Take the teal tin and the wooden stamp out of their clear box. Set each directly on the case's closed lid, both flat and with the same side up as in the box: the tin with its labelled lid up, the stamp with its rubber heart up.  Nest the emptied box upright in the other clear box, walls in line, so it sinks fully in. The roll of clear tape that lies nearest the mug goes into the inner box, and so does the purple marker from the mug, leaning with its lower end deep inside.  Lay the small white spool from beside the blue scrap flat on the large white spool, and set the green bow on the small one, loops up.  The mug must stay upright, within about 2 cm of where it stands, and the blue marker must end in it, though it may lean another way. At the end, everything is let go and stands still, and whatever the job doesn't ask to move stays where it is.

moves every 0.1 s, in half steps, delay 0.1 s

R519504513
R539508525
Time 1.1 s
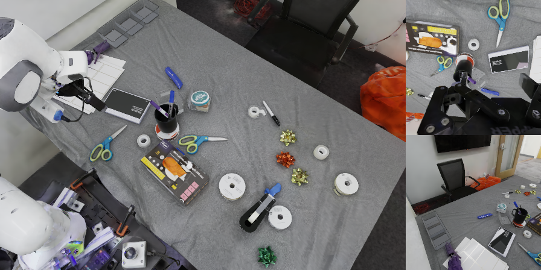C562 R416679371519597516420506560088e358590253

R557512540498486501494
R574516549495472503494
R584518558493462504495
R591522564493456504500
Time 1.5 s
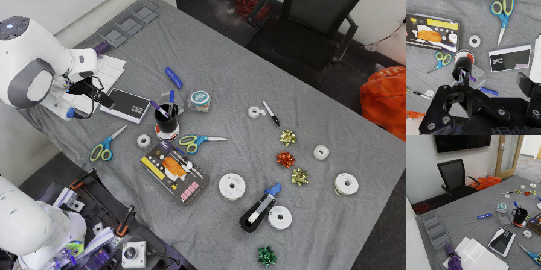C562 R422681375517597516416505555082e362587259

R576518556493464502500
R576520558493466502500
R577518560494466500500
R579516561494466500500
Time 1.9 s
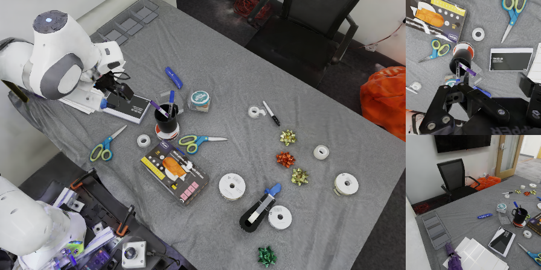C562 R432684381511598515408504539082e372582271

R584520564496464501500
R588522567496462501500
R586524567496464501500
R585526569496464501500
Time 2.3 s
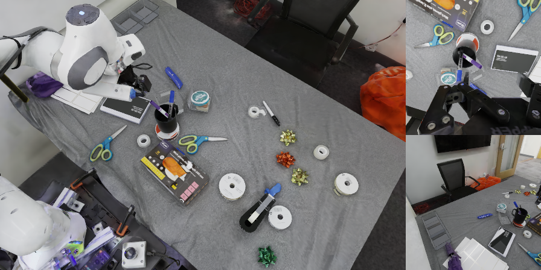C562 R443687388507599514403504522082e381580283

R582528572495462503500
R579528569495464503500
R577530568495464503500
R577530568493464502500
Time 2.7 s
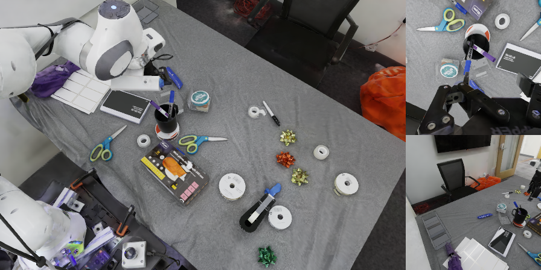C562 R455691396505599512400505505082e391581296

R576528564493464504500
R576530564493464504500
R578532563493464504500
R579532559493466502500
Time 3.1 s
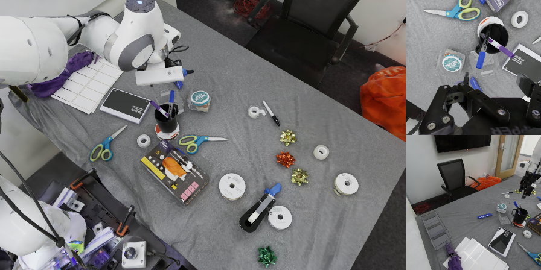C562 R465696404503599510401504487082e399584308

R579534559493464502500
R579536559493464504500
R576534556493466504500
R576540558493464502500
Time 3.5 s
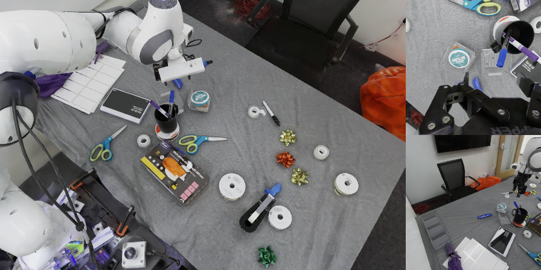C562 R476702411502600506405504470082e407591319

R575544560491460502500
R561538550493464502500
R562544548491464502500
R564548546492462500500
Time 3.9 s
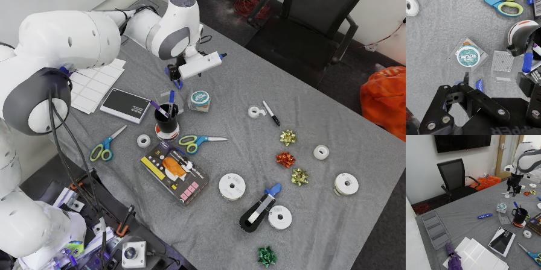C562 R485709417500600503411502454082e415599328

R550534536494470500500
R545546533496482501500
R542558528498490501500
R543564526498494499500
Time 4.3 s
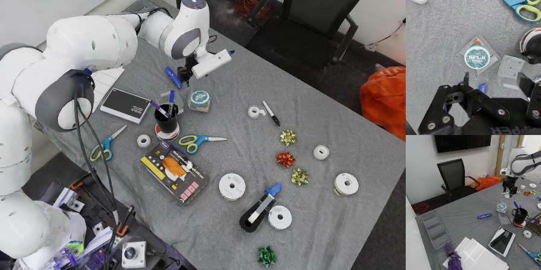C562 R492716422500600501418500443082e421608334

R534572521
R524572517
R519564515
R517552515
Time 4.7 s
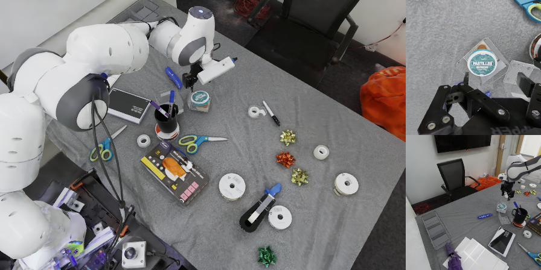C562 R494728423498600499418498442082e425615339

R515538512
R515528512503496497500
R513520512
R513516512503496497500
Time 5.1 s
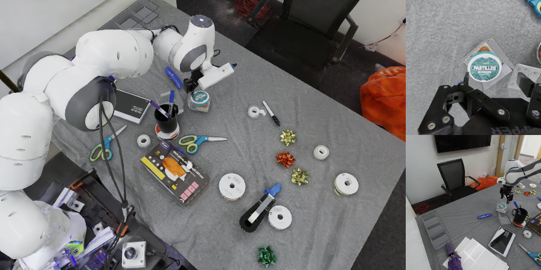C562 R495735424498600498418498442082e427619341

R514514510503496497500
R514514510503496497500
R514514510503496497500
R514514510503496497500
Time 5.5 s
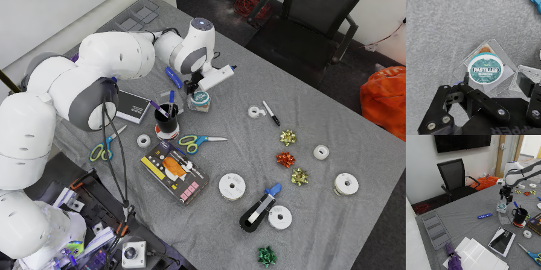C562 R495738424498600498418497442082e427621341

R512508509505496497500
R512502509505498497500
R512498509505498497500
R512496509503498497500
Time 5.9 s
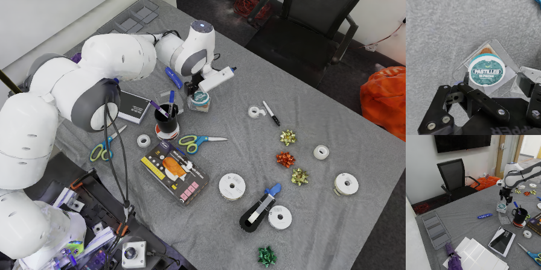C562 R495740424498600498419498442082e428622342

R510496509503496497500
R510496509
R509496506
R507498504
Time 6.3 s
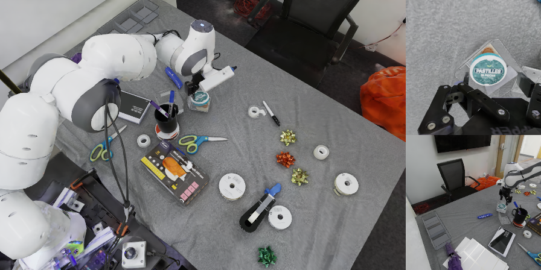C562 R496740425499600499419499441082e428622342

R504500501
hold
hold
hold
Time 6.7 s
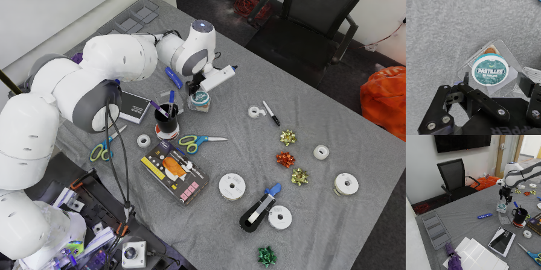C562 R496740425500600500419500441082e429623341

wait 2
R495510503500508500500
R491522504500514500500
R491538504500514500500
R491548504500512500500
R493544504500510500500
R495536503500508500500
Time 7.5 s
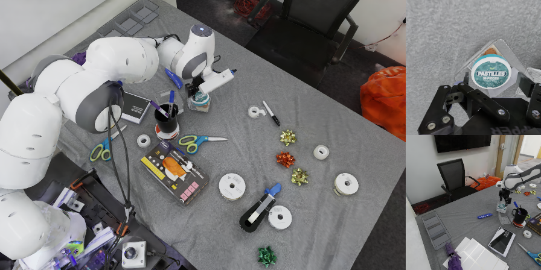C562 R496745425500600500418500443082e429625342

R495528505500506500500
R497516505501506498500
R497514505501506498500
R497514505500506500500
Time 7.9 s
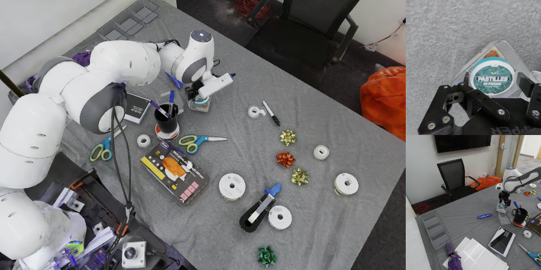C562 R496749425500600500417500444082e430627343

R497514503500506500500
R497516503500506500500
R497518503500506500500
R497518503500506500500
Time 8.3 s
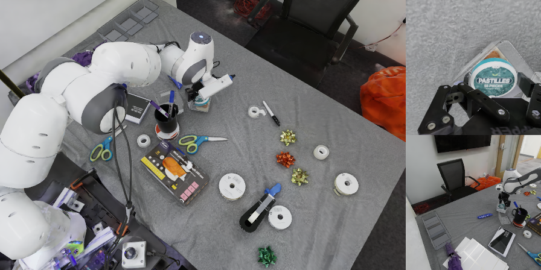C562 R496751425500600500417500444082e430628344

R497512503500506500500
R498508501500506500500
R498502501500506500500
R498502501500506500500
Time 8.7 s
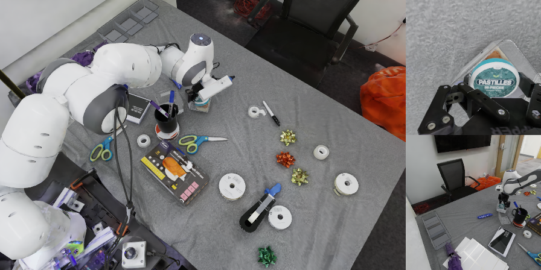C562 R496753426500600500417500444082e430629344

R498502501500506500500
R498502501500506500500
hold
hold
hold
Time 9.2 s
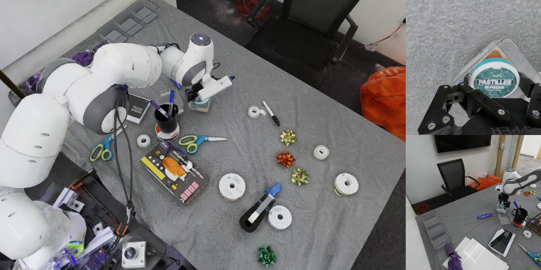C562 R495753426500600500416500445082e430629344

hold
hold
hold
R500500500500500500460
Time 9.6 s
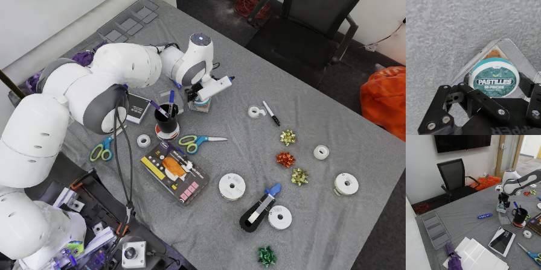C562 R495753426500600500416500446082e430630344

R500500500500500500460
R500500500500500500460
R500500500500500500460
R500500500500500500460
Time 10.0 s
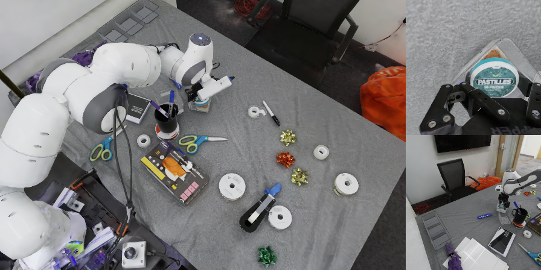C562 R495753426500600500416500446078e430629344

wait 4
R500478500
R500454500
R500430500
R497406497
R492390490
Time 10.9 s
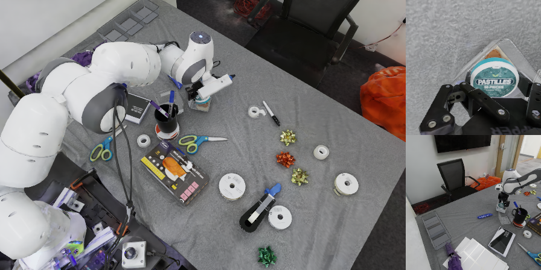C562 R496750427501600502416502446078e430628344

R490382485
R459402491497504505490
R430424500497510505490
R418448503497512505490
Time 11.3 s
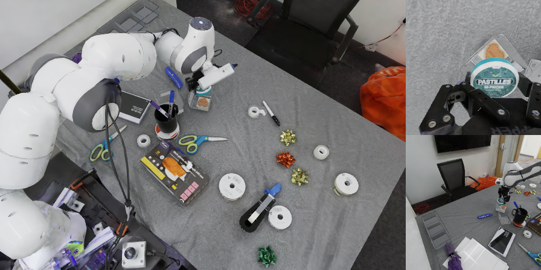C562 R496737430502600503415503447078e427623342

R403466505497516505490
R397474505498520506490
R395476507500524506490
R419476501503520505490
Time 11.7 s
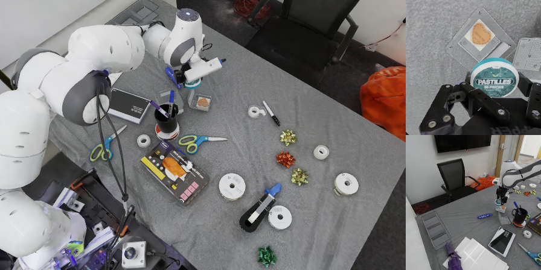C562 R484734435500600503411502454078e423619343

R418476498503520503490
R414478496505522503490
R402480496505524503490
R417480492503518503490
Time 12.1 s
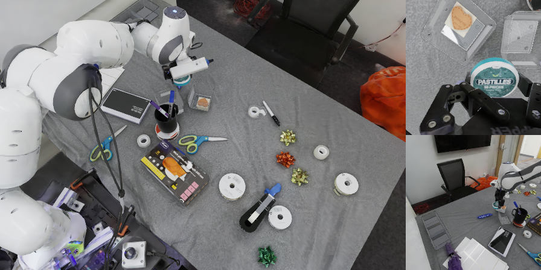C562 R473734438499600505407501464078e418616344

R413482485503518503490
R408484479503520503490
R399486475506522502490
R414484473504518501490
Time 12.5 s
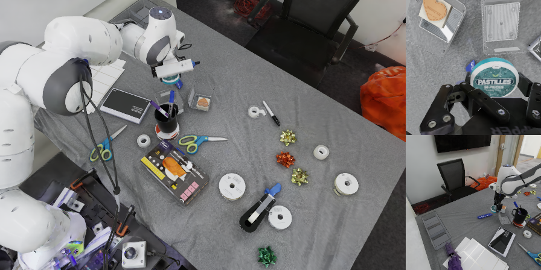C562 R462735440499600507404501473078e414612344

R410484465504518501490
R410486459504522501490
R402490455506524502490
R418488457504520501490
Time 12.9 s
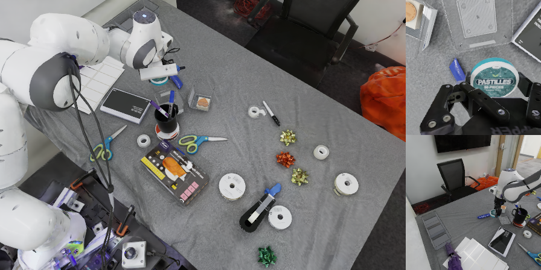C562 R449737440499600510401501483078e409608342

R416488450504520501490
R415490448506520502490
R408492442506522500490
R423490446504518499490
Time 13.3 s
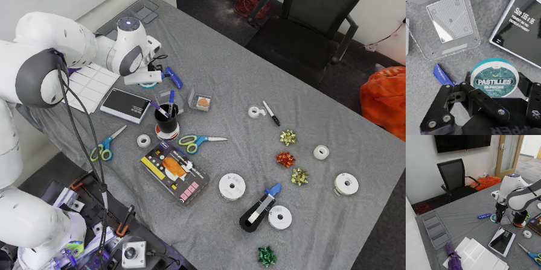C562 R438739437500599513400501494078e404605341

R420490445504520499490
R420490443504522499490
R412494441506526500490
R427492447504520501490
